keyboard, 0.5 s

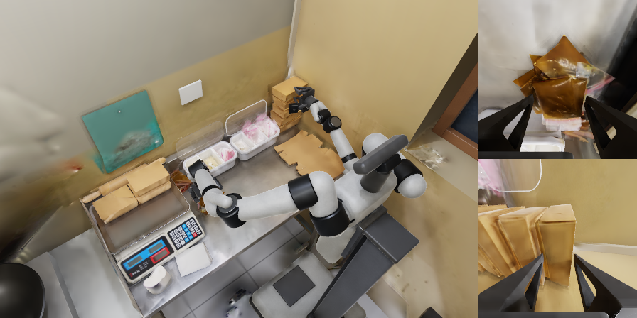R 275 1006 1208, -52 17 84, -9 -99 15, 51. L -138 1208 764, -8 99 12, -83 0 -56, 84. Camera 1251, 0 78 63, 100 -1 0

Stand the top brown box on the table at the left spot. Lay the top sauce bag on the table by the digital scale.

R> x11 L> w1 x10
